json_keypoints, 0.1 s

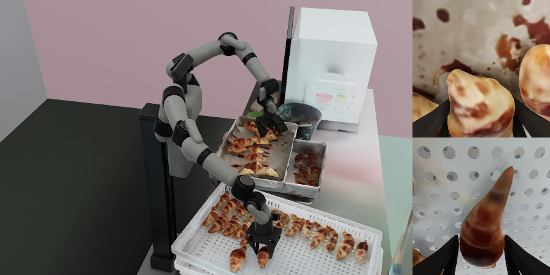R 500 -559 230, 11 -17 -98, 97 -19 14, 46. L 408 84 265, -1 1 -100, -71 -71 0, 53. Base. Camera 565 -1493 1318, -22 79 -56, 96 27 0
{"right": {"points": [486.9, -538.8, 347.6, 468.3, -553.1, 225.4, 532.1, -565.4, 234.8]}, "left": {"points": [408.8, 83.0, 385.1, 382.3, 57.7, 265.1, 434.1, 109.7, 265.2]}, "base": [0.0, 0.0, 0.000]}

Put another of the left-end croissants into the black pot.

{"right": {"points": [486.6, -538.3, 347.2, 467.4, -552.7, 225.0, 532.0, -564.9, 234.4]}, "left": {"points": [409.0, 83.4, 385.9, 383.0, 58.3, 265.9, 434.0, 109.6, 265.9]}}
